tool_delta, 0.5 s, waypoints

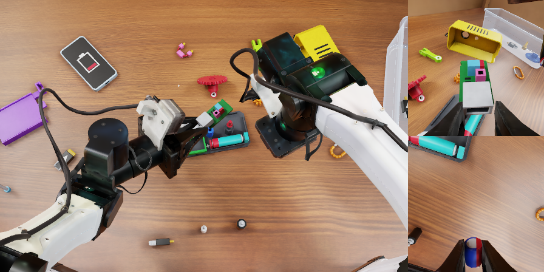R 146 756 240, -3 100 3, 88 1 48, 13. L -1 761 267, 81 27 53, 59 -26 -77, 22. Camera 906, 1 95 31, 100 -1 0

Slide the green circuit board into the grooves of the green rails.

R536503493501503557487 L499500521502491530478
